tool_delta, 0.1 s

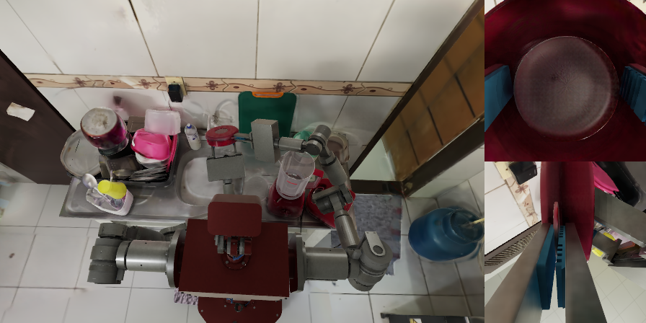R -20 909 582, -81 42 41, 13 81 -57, 3. L -83 958 607, -12 -36 93, -99 12 -8, 74. Camera 1508, -1 89 46, 100 1 0

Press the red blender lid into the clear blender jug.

R500500500500500500497 L505499490500499500500
